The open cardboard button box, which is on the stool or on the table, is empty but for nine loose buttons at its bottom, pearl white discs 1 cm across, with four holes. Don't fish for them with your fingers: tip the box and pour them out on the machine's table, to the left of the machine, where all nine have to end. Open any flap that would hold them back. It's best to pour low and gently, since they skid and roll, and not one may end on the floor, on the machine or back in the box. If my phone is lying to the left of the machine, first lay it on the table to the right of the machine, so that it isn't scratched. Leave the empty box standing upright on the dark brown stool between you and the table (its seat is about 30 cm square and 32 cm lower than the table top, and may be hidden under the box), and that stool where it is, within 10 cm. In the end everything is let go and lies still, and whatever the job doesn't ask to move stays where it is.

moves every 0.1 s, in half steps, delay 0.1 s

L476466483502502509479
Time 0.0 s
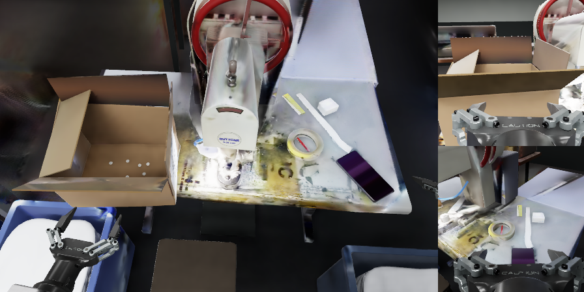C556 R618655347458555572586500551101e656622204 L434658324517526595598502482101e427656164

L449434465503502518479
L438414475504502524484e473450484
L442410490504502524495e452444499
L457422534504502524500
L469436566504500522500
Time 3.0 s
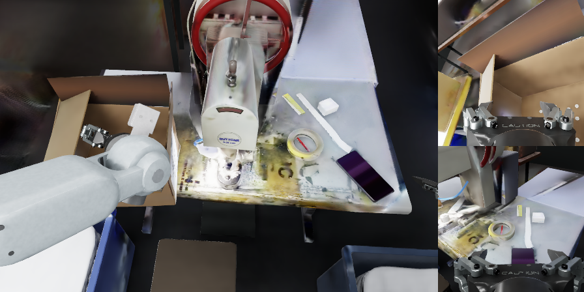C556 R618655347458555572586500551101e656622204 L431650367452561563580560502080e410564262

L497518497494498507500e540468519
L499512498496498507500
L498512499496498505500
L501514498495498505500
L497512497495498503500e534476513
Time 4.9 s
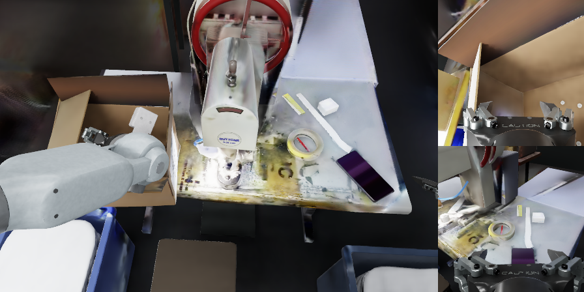C556 R618655347458555572586500551101e656622204 L422665375447562558576565500080e421561272

L459446505501500496500
L448428502505500483500
L442436499505502474500e460468412
L437450497504502470500e464478413
L435460497505502468500
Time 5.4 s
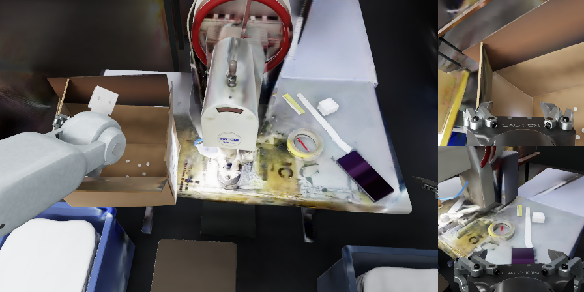C556 R618655347458555572586500551101e656622204 L411653377458567560584554500080e413558259

L429480495505498466500
L430490497503498466500e469512448
L433506496501498465500e484506467
L428510499501498467500
L433534496494496467500
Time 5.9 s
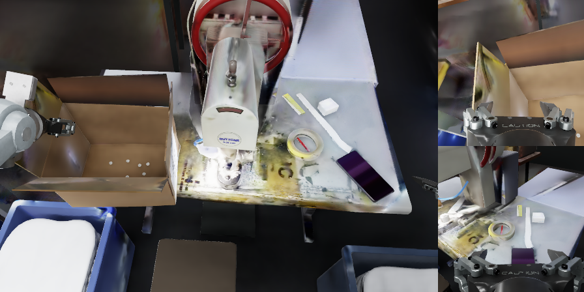C556 R618655347458555572586500551101e656622204 L397650376482576563597524499080e405560246

L435548497492496469500
L459532497494498484500e513494527
L469538498490496491500e527484545
L485554500484500489500
L479552494486498490500
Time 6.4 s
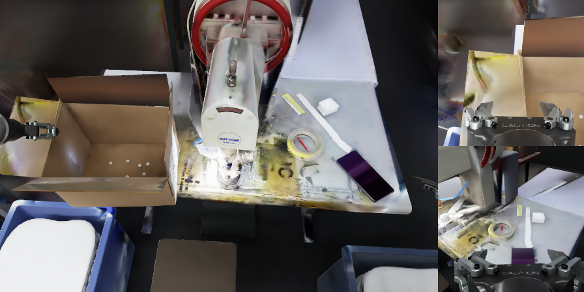C556 R618655347458555572586500551101e656622204 L387660376498582557600503500080e405562251

L495540496491498495500
L512536503492500500500e531488544
L519542499490500499500e537486547
L505526497
L503524497
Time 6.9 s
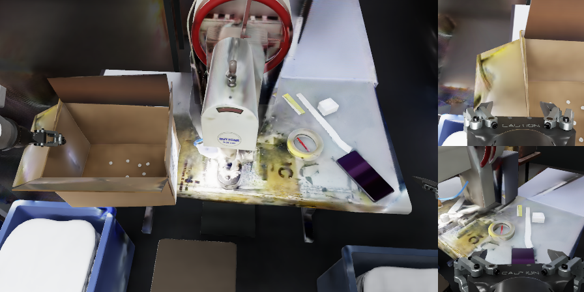C556 R618655347458555572586500551101e656622204 L388670376500587549600500501080e410563261

L507524498496500499500e520494524
L511524497e527490530
L507520498
L505520495496500501500
L508522494
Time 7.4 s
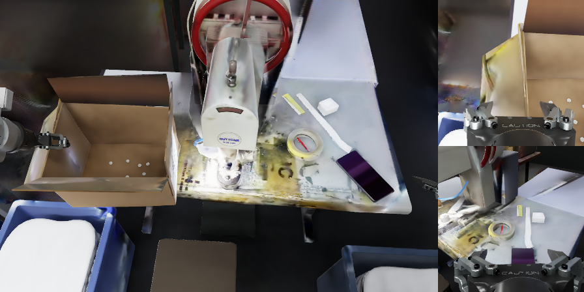C556 R618655347458555572586500551101e656622204 L389674376500588548600500501080e414562265

L509518496e523496523
L507516498496500499500e524494525
L505514495
L499508496
L501504496
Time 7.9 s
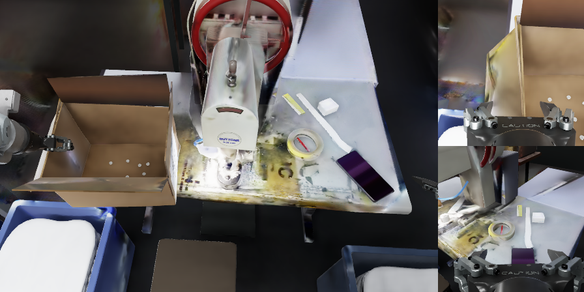C556 R618655347458555572586500551101e656622204 L390677376500589546600500501080e417562269

L501504496
L501504496
L501504496
L501504498
L501504498
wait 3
L500502500500500500460
L500500500500500500460
